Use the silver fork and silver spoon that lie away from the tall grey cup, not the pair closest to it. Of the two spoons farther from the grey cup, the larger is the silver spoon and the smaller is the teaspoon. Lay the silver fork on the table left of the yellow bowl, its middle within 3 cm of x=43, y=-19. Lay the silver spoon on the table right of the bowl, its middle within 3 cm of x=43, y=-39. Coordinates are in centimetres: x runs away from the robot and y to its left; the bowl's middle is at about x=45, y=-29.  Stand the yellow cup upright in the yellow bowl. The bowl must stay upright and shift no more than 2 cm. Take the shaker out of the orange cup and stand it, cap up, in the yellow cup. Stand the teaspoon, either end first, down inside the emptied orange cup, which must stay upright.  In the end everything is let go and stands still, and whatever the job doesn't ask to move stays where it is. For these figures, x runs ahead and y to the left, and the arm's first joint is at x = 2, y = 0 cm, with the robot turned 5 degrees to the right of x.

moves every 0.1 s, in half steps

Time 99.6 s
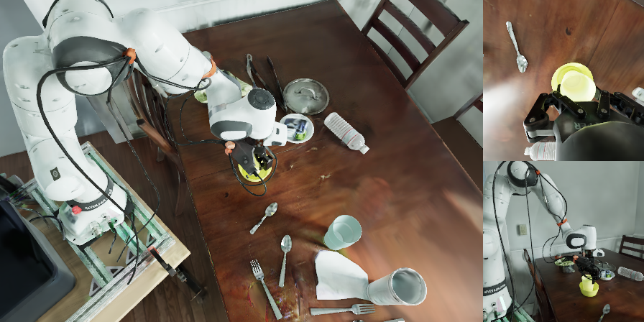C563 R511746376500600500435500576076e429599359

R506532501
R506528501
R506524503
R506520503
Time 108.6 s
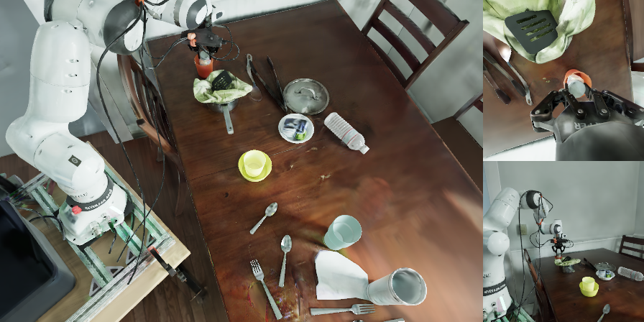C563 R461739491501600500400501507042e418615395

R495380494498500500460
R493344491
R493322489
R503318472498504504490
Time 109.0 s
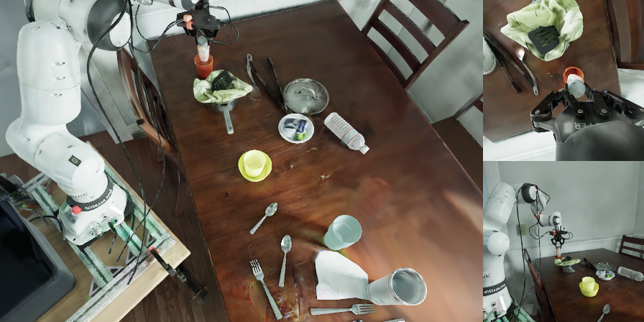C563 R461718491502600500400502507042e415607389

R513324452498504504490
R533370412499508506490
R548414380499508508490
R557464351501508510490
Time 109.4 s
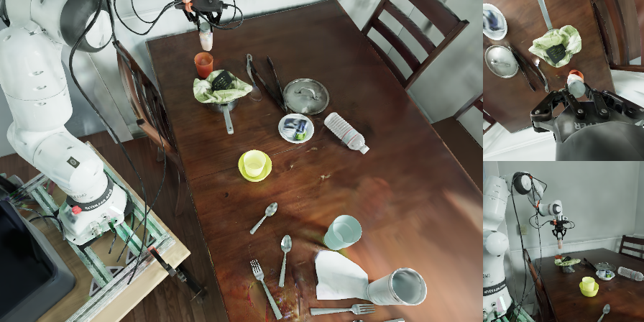C563 R468697479504600499401504511042e411598378

R561492335501508510490
R559504329501510508490
R557506335505510506490
R554504340507508505490
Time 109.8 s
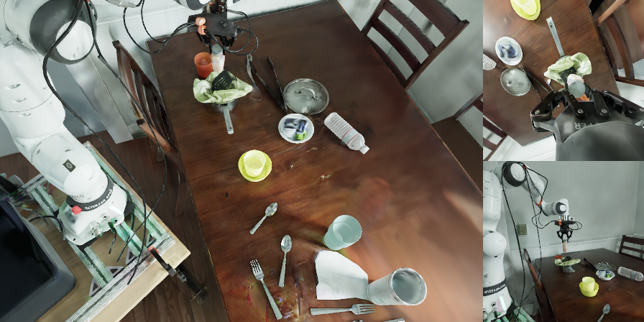C563 R480699453502600496401502517042e409592366

R554500344509508505490
R554498346508508503490
R557496347508508503490
R559496349508508503490
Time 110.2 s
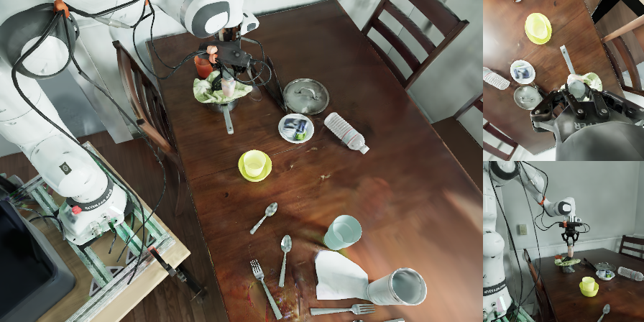C563 R490700427501600496403502522042e406589356

R561496351508508503490
R564496357508508501490
R564496361508508501490
R561496373508506501490
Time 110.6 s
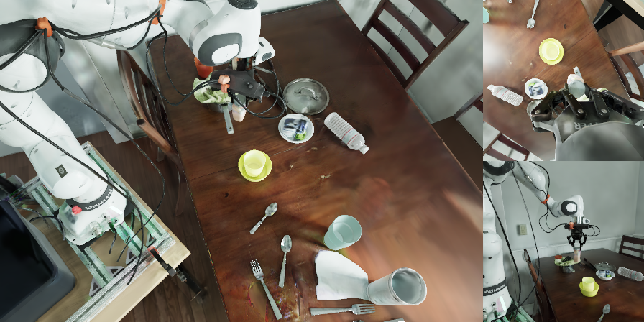C563 R499701402500600496404501528042e405587350

R558496381508506499490
R556498396508506499490
R554502404508504499490
R552524418508504499490
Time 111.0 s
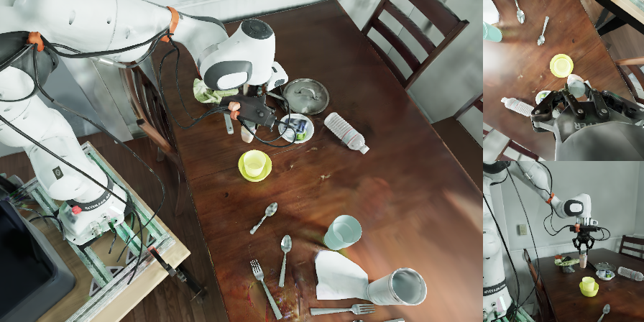C563 R507703383500600497405501532042e406587347

R553544430508502499490
R548576457506502499490
R544600477
R536614496
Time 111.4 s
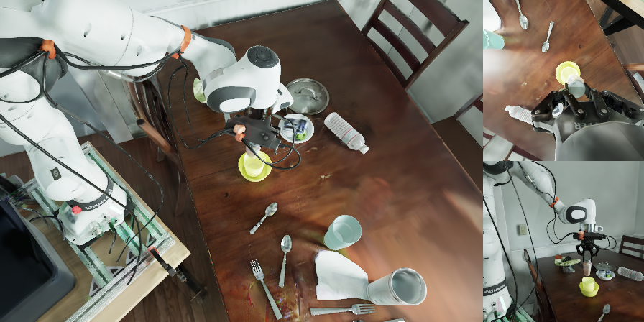C563 R510713374500600498406501533042e410588348

R529620505
R527612507
R525602509
R525582511
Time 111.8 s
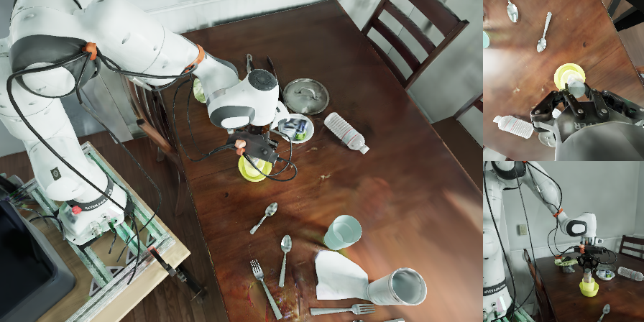C563 R511730374500600497406501533042e420592353

R525566511
R525548509506498499490
R525536507506500499490
R521526506506500499490
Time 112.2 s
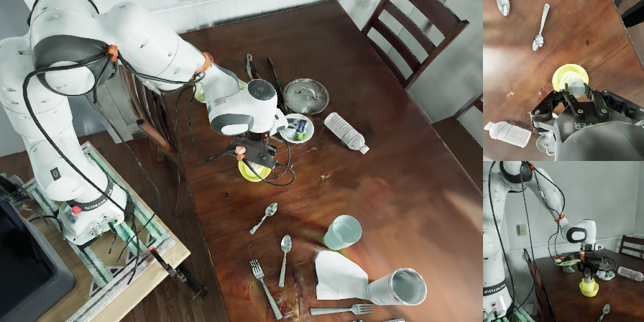C563 R511738374499600497406500533042e425595356

R517520504506500499490
R517512506506498499490
R517508506
R517504508
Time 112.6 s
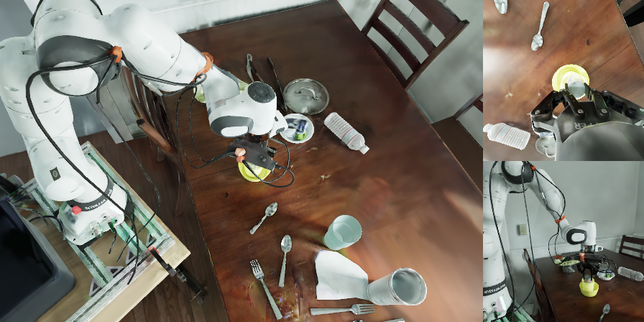C563 R510740374499600498406500533042e426596357

R517504506
R517504506
R517504504
R517502504
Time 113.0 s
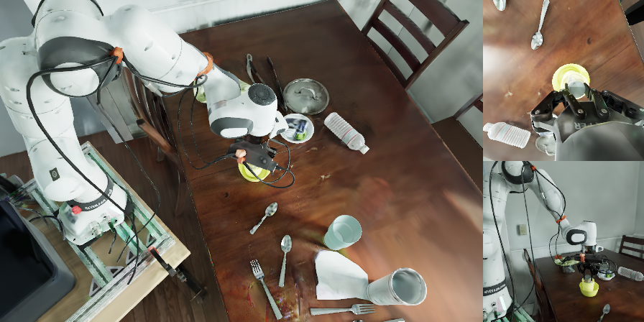C563 R511740374499600500406500533042e426596356

R515502505
R511502505
R506502503
hold
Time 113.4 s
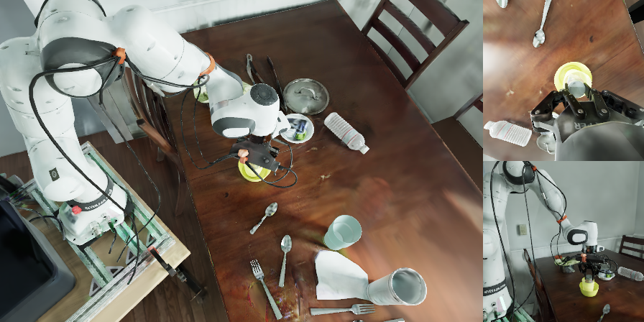C563 R513740375500600500405500533042e427597357

hold
R496502500
R496502498
R496502498
R496502498
R496502498
R496502498
R496502498
R496502498
R496502498
R496502498
R496502498
R496502498
R496502498
R496502498500502500515
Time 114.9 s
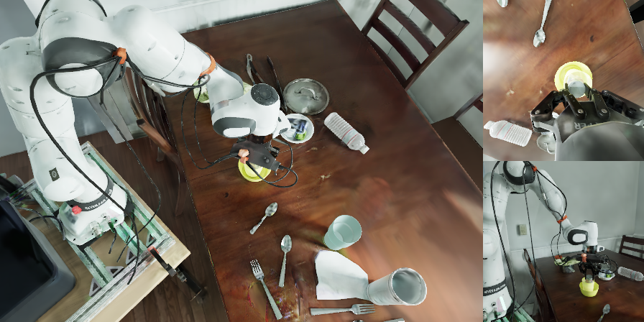C563 R513740375500600500405500532042e427597357

R496502498500502500515
R496502498500502500515
R498500500500500500510
R502492502
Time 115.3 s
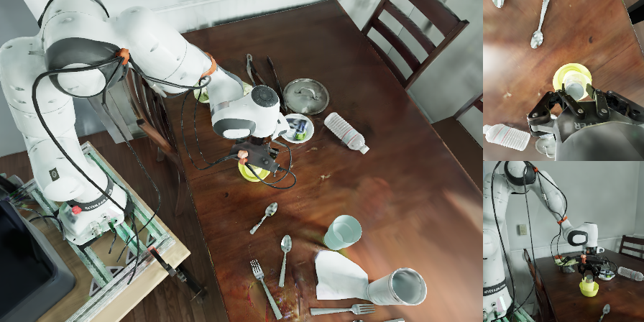C563 R512742374498600500406499533057e428597357

R504488504
R504488504
R504488504
R504488504
R504490504
R502492502
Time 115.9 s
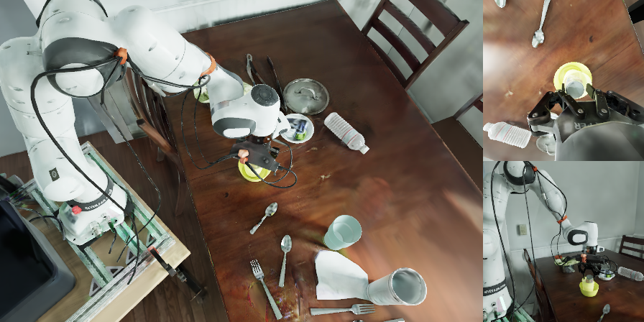C563 R513740375499600500406499533057e427597357

R498474498
R494454497
R495428470498516500500
R496408444498532500500
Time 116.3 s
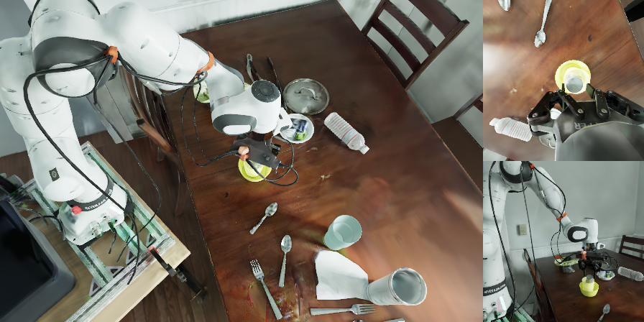C563 R514734374500600502407500536057e424595355

R502434403496554502500
R503468377496570502500
R502504359494578503500
R501528353494582505500
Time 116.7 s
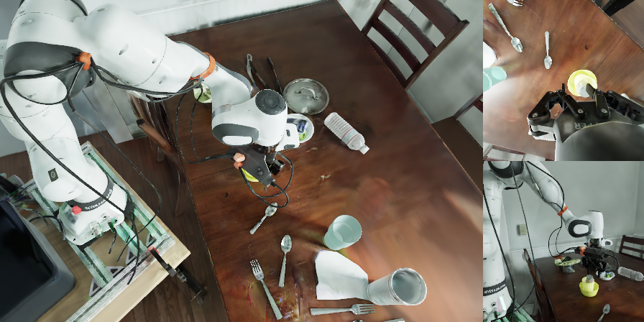C563 R516727358501600502424500566057e420592349

R501536357496586504500
R508538360496586502500
R514540364498588500500
R520542363496588500500
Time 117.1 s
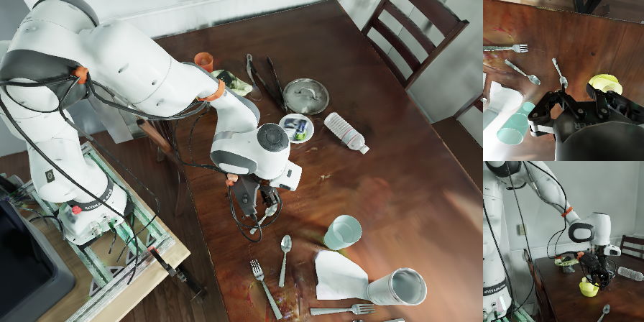C563 R516730336500600502460498591057e423593346

R524542363496588500500
R528542362496588500500
R532542360496588500500
R534542358494588501500
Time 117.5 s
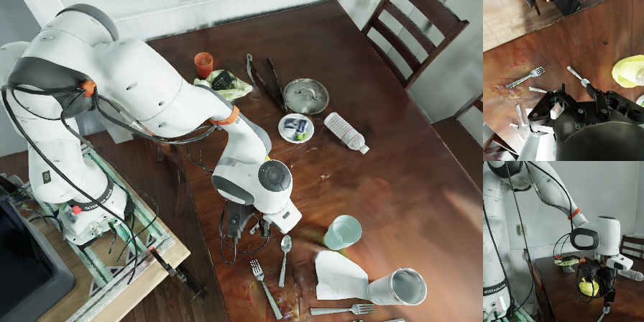C563 R517734316500600502504498600057e429596344

R533542356494588503500
R533544356494588503500
R531544356496586504500
R529544356496586504500
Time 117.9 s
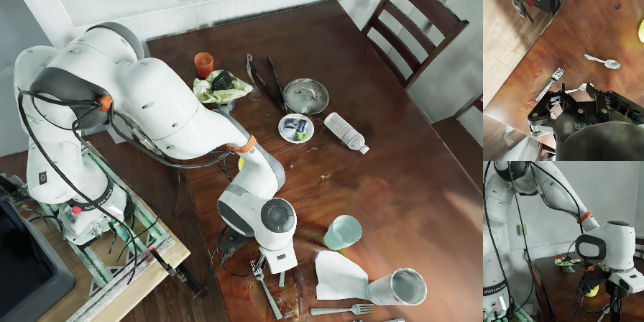C563 R521737296502600502547498588057e437601341

R527544356497586506500
R527544356497586506500
R527556371499578506500
R528568383499568506500
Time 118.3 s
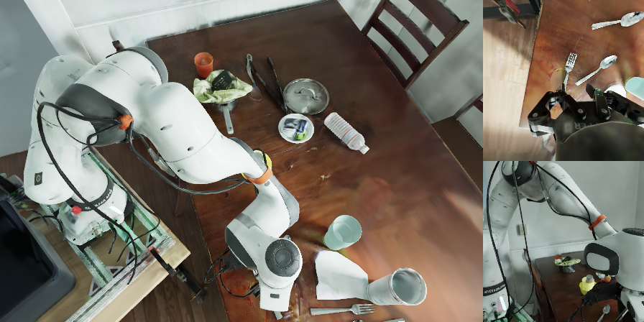C563 R523742276502600501579497562057e446609337

R525584413499550506500
R524594437497534506500
R521592466499520506500
R518584480498510504500
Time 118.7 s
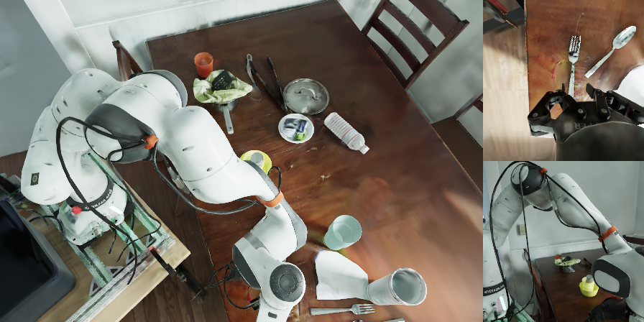C563 R525752268501600501588499548057e453617334

R515570486498506502500
R512556485
R511546485
R509540485
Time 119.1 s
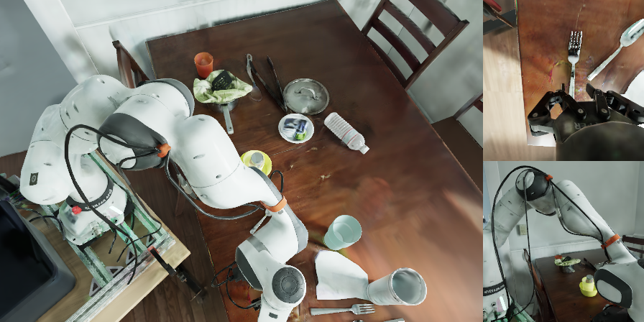C563 R525758268500600502589499546057e456622333

R503536486
R499534488
R499528488
R499524488
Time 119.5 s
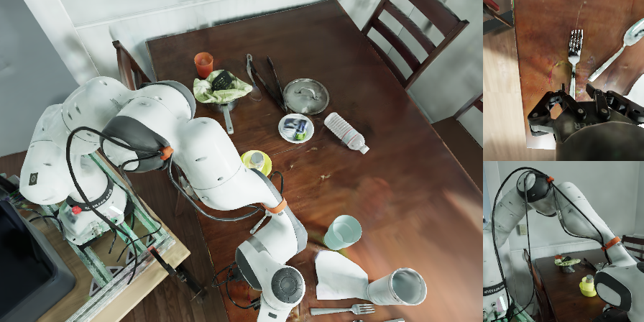C563 R525760268500600502589499546057e457623332

R501522488
R501520488
R501520488
R501520488
R499518488
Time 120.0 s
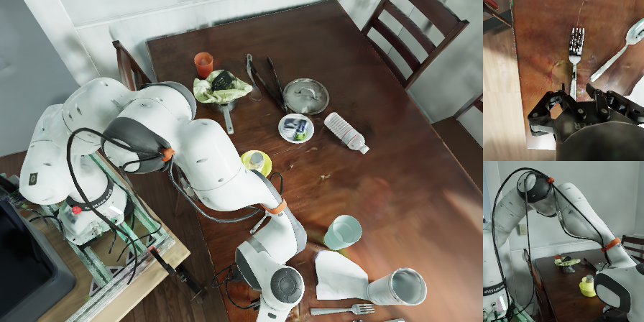C563 R525761268500600501589499546057e457624332

R501514492
R504508496
R506502497
R504498500
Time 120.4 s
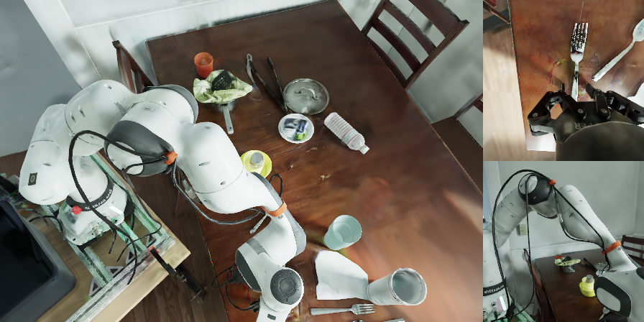C563 R525763267500600500589500546057e458625332

R502496500
hold
R498498502
R496498502
R496498502
R496498502
R496498502
R496498502
R496498502
R496498502
R496498502
R496498502
R496498502
R496498502
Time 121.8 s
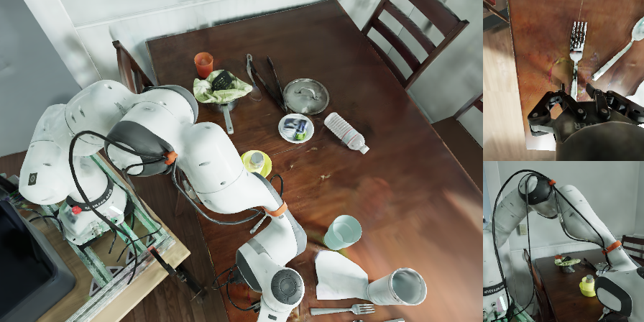C563 R526763267500600500589500546057e458625332

R496498502500500502460
R498498502500500502460
R498498502500500502460
R498498502500500502460
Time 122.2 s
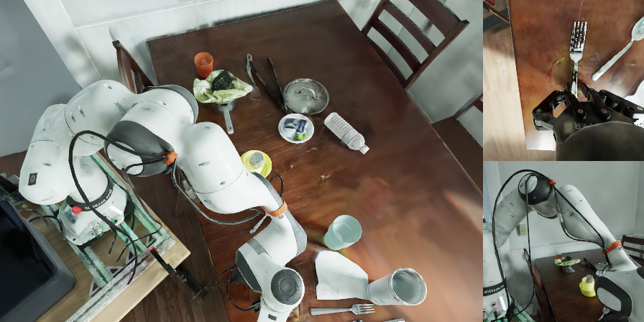C563 R526763266500600500589500546030e458625332

R498498502500500502465
R498500502500500502474
R494478505500500502484
R493456507500500500487
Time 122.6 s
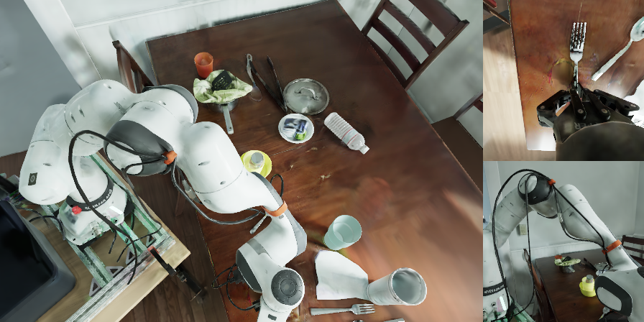C563 R525762267500600501589500545013e458624332

R475430533498506500487
R456412557498512500487
R426426598498520502490
R405448630500526502490
